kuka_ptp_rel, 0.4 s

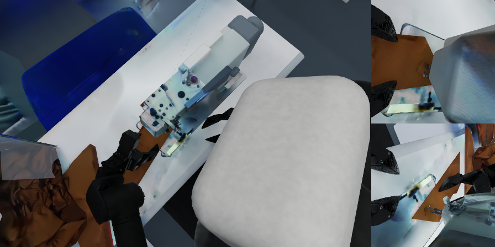R joints 47 -35 5 -128 2 9 35, 206 -97 57, 39 72 -57, 88 -47 0, 39. L joints 2 26 -22 -111 -23 35 -64, 350 70 13, 13 -62 -77, -98 -21 0, 71. Camera 161 56 872, 15 -15 -98, -71 -70 0

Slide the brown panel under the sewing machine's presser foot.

R: GRIP(40.8)
L: PTP_REL {A1 3.69, A2 5.74, A3 7.29, A4 -14.71, A5 1.60, A6 8.17, A7 -8.08}
L: GRIP(70.2)
